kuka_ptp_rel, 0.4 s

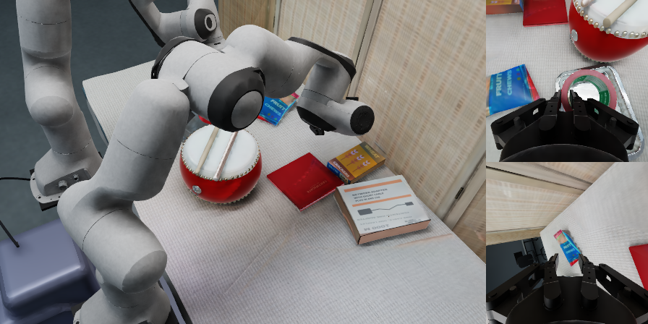R joints 15 34 -3 -102 80 131 -70, 671 30 144, 19 79 -58, -27 -52 -81, 40. L joints -9 14 18 -133 -44 132 89, 491 256 93, 0 -46 -89, -100 0 0, 16. Camera -10 -750 1006, 34 59 -73, 87 -49 1

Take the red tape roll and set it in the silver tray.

R: PTP_REL {A1 -1.06, A2 10.36, A3 1.78, A4 11.94, A5 0.17, A6 -2.69, A7 -7.84}
R: GRIP(40.1)
L: PTP_REL {A1 2.35, A2 1.81, A3 0.29, A4 -1.98, A5 -2.08, A6 1.35, A7 5.63}
L: GRIP(0.1)
